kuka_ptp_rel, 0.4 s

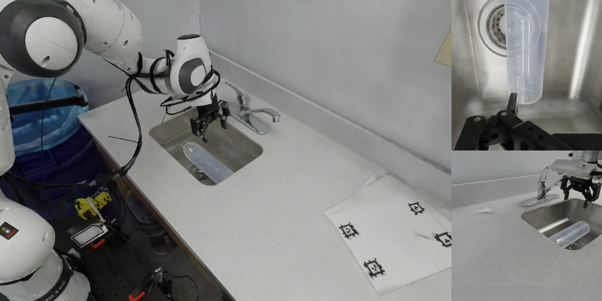R joints 21 22 -11 -114 -12 138 112, 614 85 29, 8 -18 -98, 100 -3 9, 88. Camera 103 -477 676, 51 51 -69, 71 -71 0

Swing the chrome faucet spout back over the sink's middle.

PTP_REL {A1 -5.96, A2 -1.90, A3 -0.91, A4 6.08, A5 5.49, A6 -2.17, A7 -13.50}
